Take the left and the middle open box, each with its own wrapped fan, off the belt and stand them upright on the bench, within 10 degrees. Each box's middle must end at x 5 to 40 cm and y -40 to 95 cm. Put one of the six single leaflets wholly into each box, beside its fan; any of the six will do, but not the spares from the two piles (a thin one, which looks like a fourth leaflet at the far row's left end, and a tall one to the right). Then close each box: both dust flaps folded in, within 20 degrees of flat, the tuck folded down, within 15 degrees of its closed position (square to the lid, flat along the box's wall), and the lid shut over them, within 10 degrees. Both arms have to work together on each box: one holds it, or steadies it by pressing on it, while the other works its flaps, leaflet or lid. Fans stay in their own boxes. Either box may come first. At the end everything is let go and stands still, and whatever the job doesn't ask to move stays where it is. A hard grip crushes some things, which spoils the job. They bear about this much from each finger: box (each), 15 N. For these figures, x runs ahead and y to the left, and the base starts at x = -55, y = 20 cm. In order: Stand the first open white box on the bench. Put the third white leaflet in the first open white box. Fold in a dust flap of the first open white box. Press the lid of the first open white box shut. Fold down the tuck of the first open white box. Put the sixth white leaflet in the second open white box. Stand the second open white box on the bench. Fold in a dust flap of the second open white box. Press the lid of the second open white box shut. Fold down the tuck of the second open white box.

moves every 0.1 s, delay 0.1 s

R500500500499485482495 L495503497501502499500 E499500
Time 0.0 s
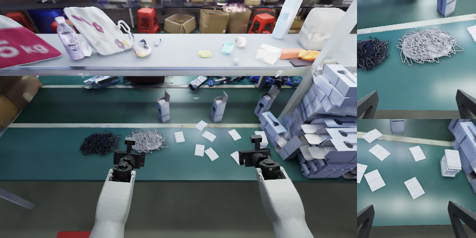C548 R585687363506564577599489502089e579654212 L443689362491563577599516498089e449654211 E500549

R501500501498470464495 L489506493502504499500
R505499500496459450494e615470514 L483511488503505498500
R513498501496452440494e631456526 L476514484503506498500
R513497501496445431494e640442538 L474516483503507498500
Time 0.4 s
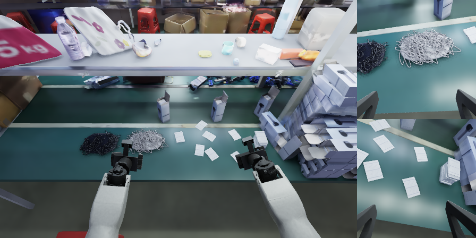C548 R582688362505565576592468522082e591651213 L439690360497559580599513494089e445653208 E500549

R512500499495437422500e644428549 L475516483503508498500
R514503496494430413500e644415558 L475515483503508498500
R520504494493423404500e640405566 L475515483503507498500
R526506493493420398500e630401568 L475515483503507498500
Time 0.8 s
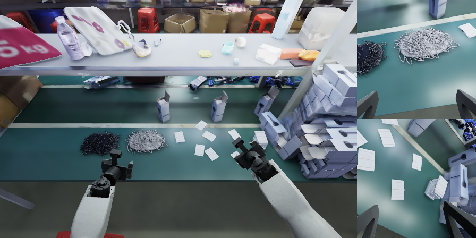C548 R577686364503564577570443544078e611645220 L430696354508555583598509484089e436651202 E500549

R535507491494425402500e615407560 L485510489502505499500
R542509489494421396500e603406558 L485510489502505498500
R549511487495428402500e587416547 L491505494502504498500
R542520484490432414500e567430541 L487508491502505499500
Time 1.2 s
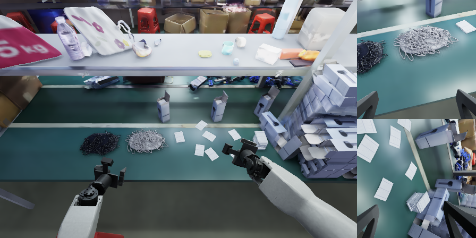C548 R572685365499563577527426561078e628633232 L424700349516551585597507478089e429649198 E500549

R533528481485439428500e546446536 L480511488503506498500
R521533481482450443500e526465531 L475512486503506498500
R508535483481464460500e507482528 L475514485502506499500
R495526491484479478500e495495523 L484510488502505498500
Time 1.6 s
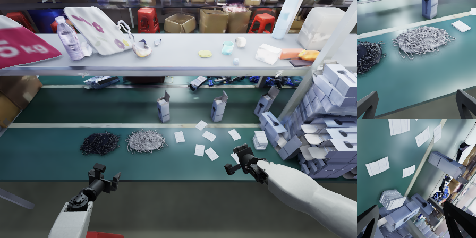C548 R574694359499575566449442564078e639621241 L417704345523546585596505471089e425647197 E500549

R479515500490491495500 L486508490502505498500
R470513501492494500500 L486508491503505498500
R468520494489493499500 L483509490503505498500
R468523492489493499500 L481509490502505499500
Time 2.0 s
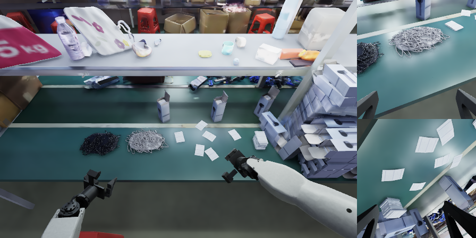C548 R568703356500585552432461563078e634622249 L413708341531542585593503464089e421646196 E500549

R469521493489493499500 L482507491502505499500
R469522493489493498500 L483506492503505498500
R479512499494496499500 L487504495502503499500
R478511499494496500500 L487504495501503499500
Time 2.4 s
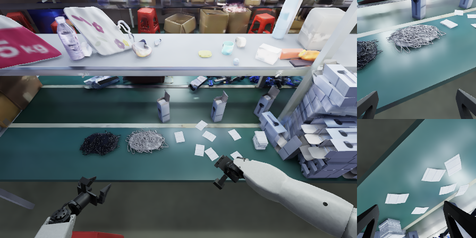C548 R557713351498593538426474562078e626626254 L407712336538539584591501459089e418644197 E500549

R476517494490494499500 L487503495503505498500
R474522493488494498500 L482505494503505498500
R466522493488493499500 L478507492503504499500
R464521493488492499500 L479506491504505499500
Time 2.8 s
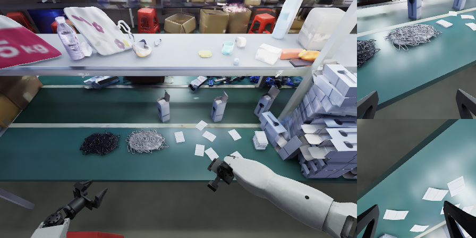C548 R549721348499597524421484559078e617629259 L402715333544534583588500453089e415644200 E500549

R470517496490493499500 L482505493503505498500
R473516496488493498500 L480507492503505498500
R472518494485491498500 L476508491504506498500
R482511499491471498500 L473509490504507498500
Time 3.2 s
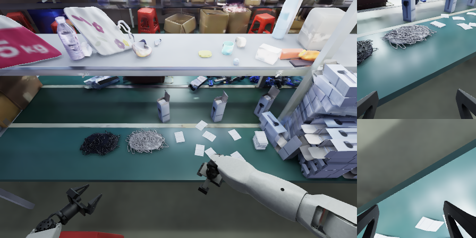C548 R538730344500600505415497552078e605631266 L397719328552529581584499446089e413643205 E500549

R487501503497457500500 L473508491504506498500
R499495506500469500500 L480502498503503499500
R508494510501475499500 L484501500503503499500
R506496508501472500500 L487501497503504498500
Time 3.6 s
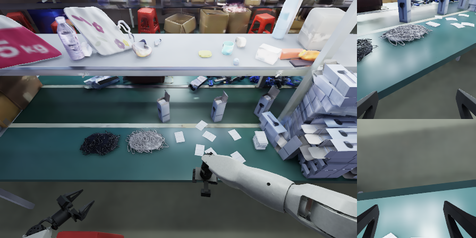C548 R532732343500600499400500507078e600629273 L389723323559523578580499440089e410642215 E500549

R503498503500473499500 L484503498502502499500
R502496506501479500500 L486501499502502500500
R501497504500487500500e504483518 L490498501
R501497503500486500500e503481520 L490497502502501500500
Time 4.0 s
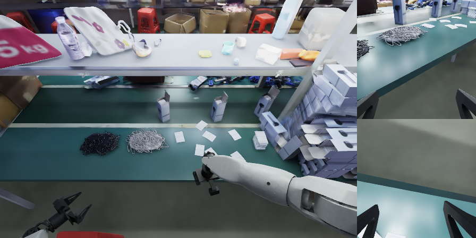C548 R533732343500600500404500473078e602624278 L386725321562520576577498437089e410641224 E500549

R502494508501480500500 L491498500502502500500
R501492511501477500500 L490500499501502500500
R501494508501477499500 L489498501
R501496505500480499500 L489497503502501500500
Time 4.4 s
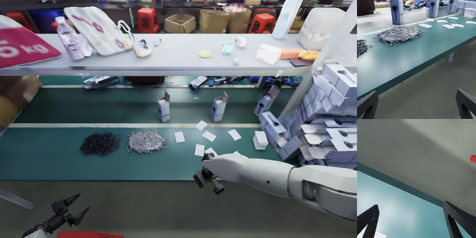C548 R534732343500600500415500447078e603617285 L385727319565519574576498435089e409640230 E500549

R498495505500490500500 L491496503e497493522
R498495505e499501499 L493495505
R499497504e500504496 L496495505
L497498500
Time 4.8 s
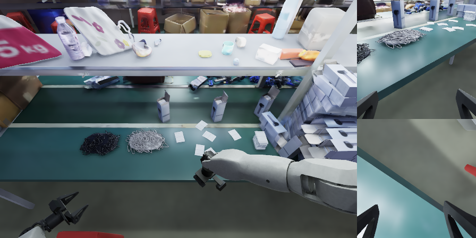C548 R533730346499600501423500436078e603614288 L383725321565516574575499434089e409638237 E500549

R503504495 L496499499
R502502496 L496500498
L497499500
R500498502 L498498500
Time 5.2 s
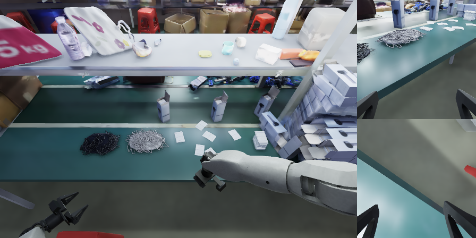C548 R534731344500600500423500436078e603615287 L383725320565517574575499434089e409638237 E500549

L498498500
hold
hold
hold
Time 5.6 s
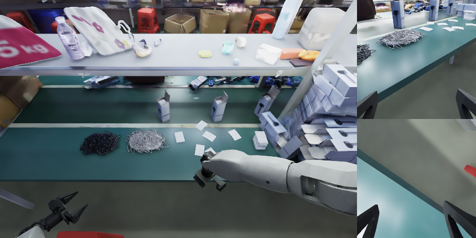C548 R534731345500600500423500436078e603615287 L382725321565517574575500434089e408638237 E500549

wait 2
B505499498
B510499496
B515498495
B518498494
B520497494
B520497494
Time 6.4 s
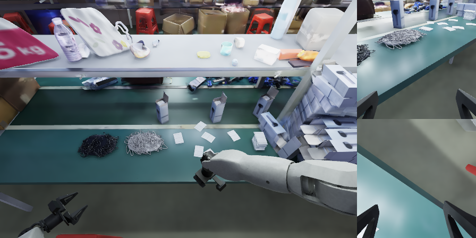C549 R534732343500600500423500436078e603616285 L383726318565517574575500434089e409639234 E500549

B520497494
B520497494
B520497494
B520497494
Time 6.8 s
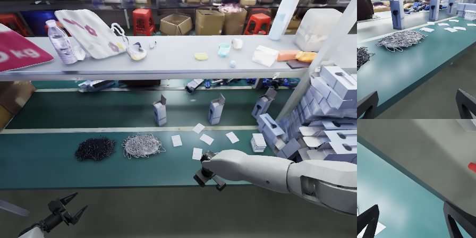C549 R537731341500600500423500436078e606615284 L385726317565517574575500434089e411638233 E500549

B520497494
B520497494
B520497494
B521497494
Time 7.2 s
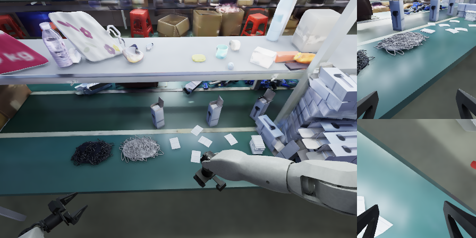C548 R534729345500600500423500436078e603613287 L382723321566517574575500433089e408636238 E500549

B521497494
B521497494
B520497494
B520497494
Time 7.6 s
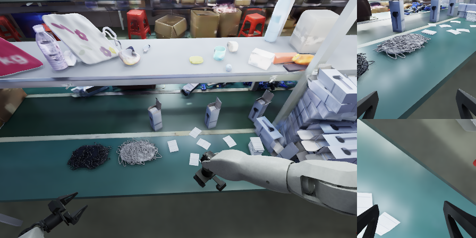C549 R536731343500600500422500437078e604615284 L384726320566517573574500433089e409639236 E500549

B520497494
B520497494
B520497494
B520497494
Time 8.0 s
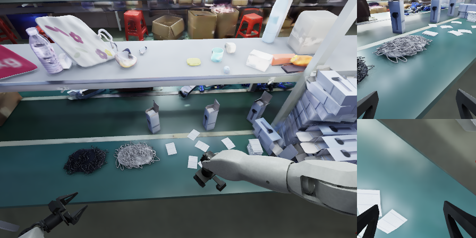C549 R534732345500600500423500436078e603615287 L382726319565517574575500434089e408639236 E500549

B520497494
B521497494
B521497494
B521497494
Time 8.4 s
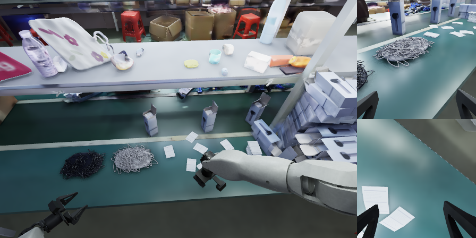C549 R533730344500600500424500435078e602614287 L381725317564517575576500435089e409637234 E500549

B521497494
B520497494
B520497494
B520497494
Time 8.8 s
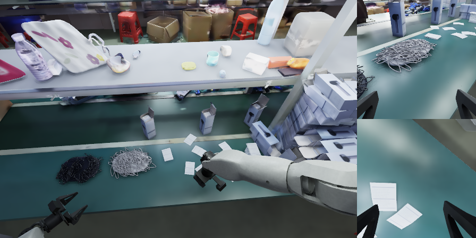C549 R534731343500600500424500435078e603615286 L383725317565517574575500434089e409638234 E500549

B520497494
B520497494
B520497494
B520497495
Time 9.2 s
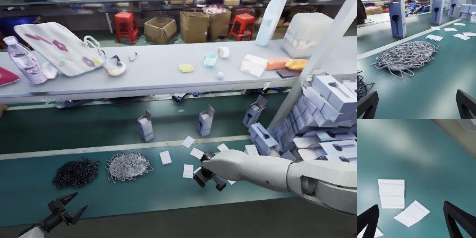C550 R538733343500600500423500436078e608617286 L387728318565517574575500434089e413641235 E500549

B521497495
B521497494
B521497494
B521497494
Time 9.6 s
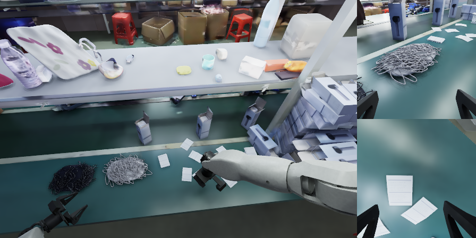C549 R535731347500600500424500435078e605614291 L384725320564517575576500435089e411638237 E500549

B520497494
B520497494
B520497494
B520497494
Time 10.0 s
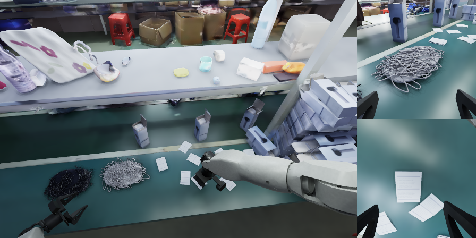C549 R533731346500600500423500436078e602615288 L381725321565517574575500434089e407638238 E500549

B520497494
B520497494
B521497494
B521497494
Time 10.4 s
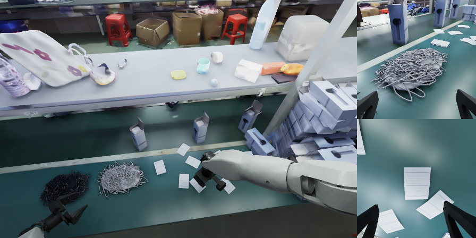C549 R533729344500600500423500436078e602613287 L381724319565517574575500434089e407636236 E500549

B521497494
B521497494
B520497494
B520497494
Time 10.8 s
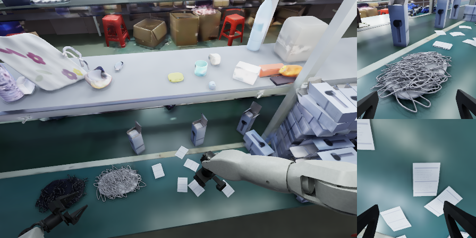C549 R533730343500600500424500435078e603614286 L382725317565517574576500434089e409637234 E500549

B520497494
B520497495
B520497494
B521497494
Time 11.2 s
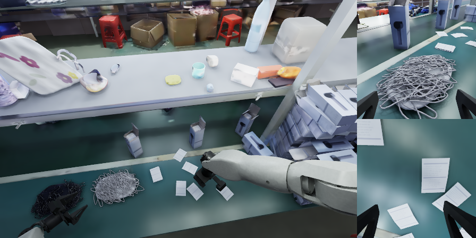C550 R541734340500600500423500436078e609618282 L389728316565517574575500434089e415641232 E500549

B521498494
B521498494
B521498494
B520497494
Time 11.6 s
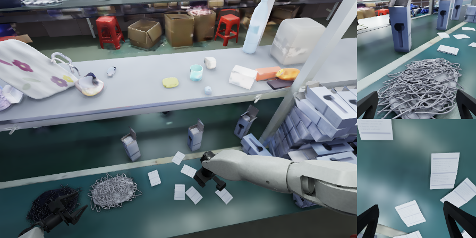C549 R533732343500600500423500436078e602616286 L382726318565517574575500434089e408639235 E500549

B520497494
B520497494
B520497494
B520497494
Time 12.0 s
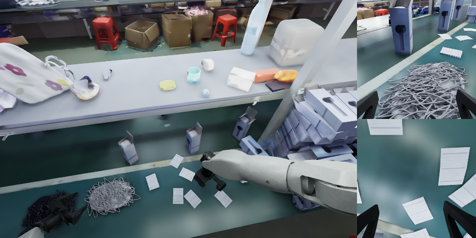C549 R533731345500600500424500434078e603615288 L382725317564517575576500435089e410638234 E500549

B521497494
B521497494
B521497495
B521497494
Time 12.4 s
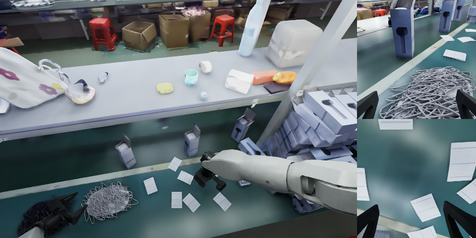C549 R533733339500600500423500436078e603617282 L382728314565517574575500434089e408641231 E500549

B520497494
B520497494
B520498494
B520498494
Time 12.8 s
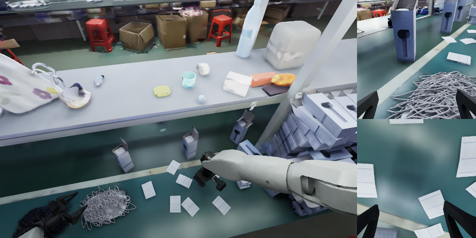C548 R531724347500600500423500436078e600608289 L379719324566517573575500433089e405632240 E500549

B520498494
B521497494
B521497494
B521497494
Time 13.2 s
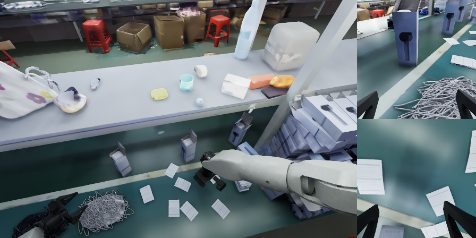C550 R535731343500600500424500435078e605615286 L384725316564517575576500435089e411638233 E500549

B521497494
B520497494
B520497494
B520497494
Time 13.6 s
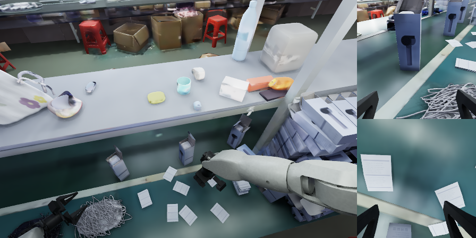C548 R533729345500600500423500437078e602612287 L381723322566517573574500433089e407636238 E500549

B520498494
B521498494
B521498494
B521497494
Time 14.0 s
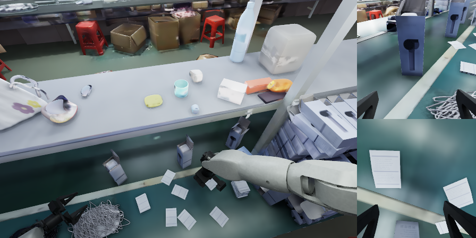C549 R536732345500600500423500436078e605615287 L384726320565517574575500434089e410639236 E500549

B521497495
B520497494
B520497494
B520497494
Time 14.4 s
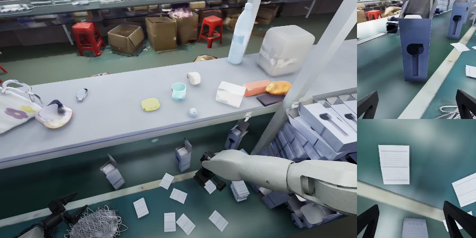C549 R536731343500600500424500435078e606615286 L385725318565517574575500434089e412638235 E500549

B520497494
B521498494
B521498494
B516498496
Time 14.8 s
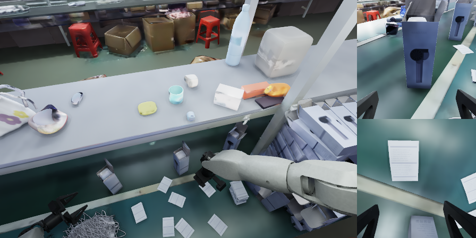C550 R536733342500600500423500436078e604616284 L384727318565517574575500434089e410640234 E500549

B511499498
B506499499
hold
hold
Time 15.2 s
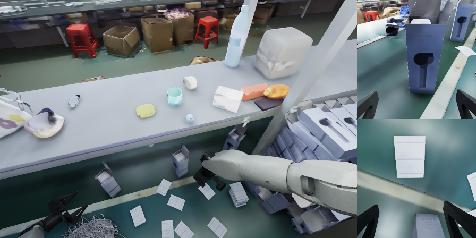C549 R535732347500600500424500435078e604616291 L383726321564517575576500435089e410639238 E500549

hold
L508508507
L516515513
R501511499 L525519523e510500544
R503524498 L528520527e512509536
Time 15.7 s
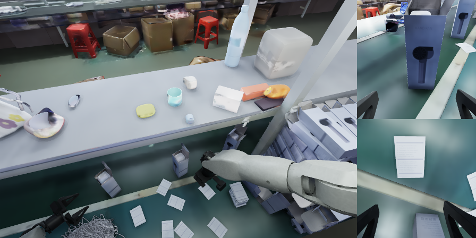C549 R535732347500600500424500435078e604617290 L384730322564519575576499435089e411639243 E500549

R504526497e498525492 L528520524e512513525
R502530496e495527491 L524518519
R501534493499501500500 L516516510
R503533494 L512515506
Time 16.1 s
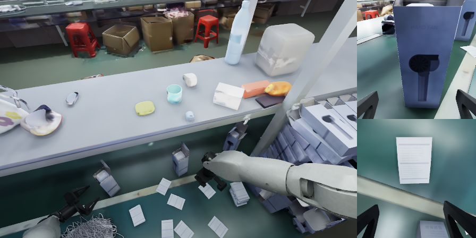C549 R535736345500600501423500436078e602619285 L393731328564517575576499435089e414638250 E500549

R500526496 L509511506500501500500
R498515498 L505508504
R498512500 L502504503
R498511501e494512493 L500501503
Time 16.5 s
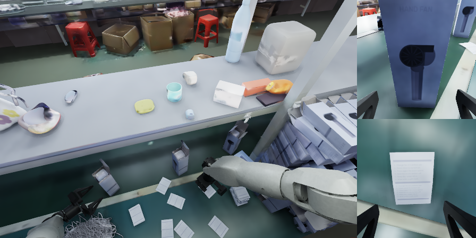C548 R539737340501600499424500435078e603616282 L399727325564518575576499435089e419632247 E500549

R499511501e493512492 L500501502
R498513495 Le500504496
R499514492 Le500504495
R499512496 Le500504495
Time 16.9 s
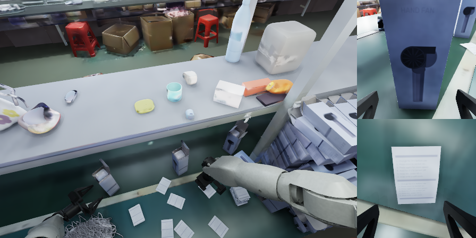C548 R539739341501600500424501435078e600618281 L399726326564517575576499435089e419631248 E500549

R498509500 Le500504495
R498508500 Le500504495
R498505500 Le500504495
R498503500e499506496 Le500505495
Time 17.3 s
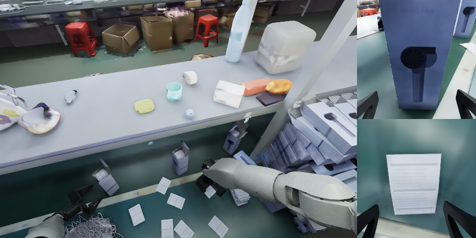C548 R539742341501600500424500435078e598619280 L399726326564517575576499435089e419631248 E500549

R498502500e500506496 Le500505495
R499503498 L500502500e500505495
R501504496 Le500505495
R500503497 L499502500
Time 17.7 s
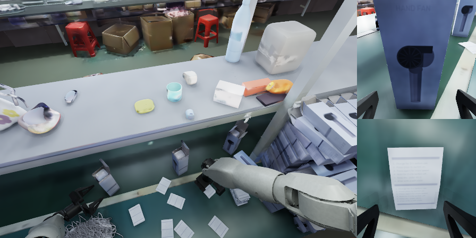C548 R539742342500600501424501435078e598620279 L400727326565518574575499434089e419631248 E500549

L499502500
hold
L500502499
hold
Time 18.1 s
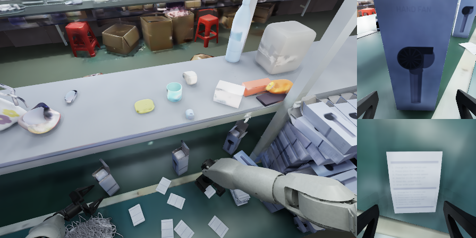C548 R539742341501600501424501435078e598620279 L400726326565517574576499435089e420631248 E500549

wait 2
R500502500
R500502500
R500502500
hold
L506503508
L512505515500502500500
R499504500 L516504519
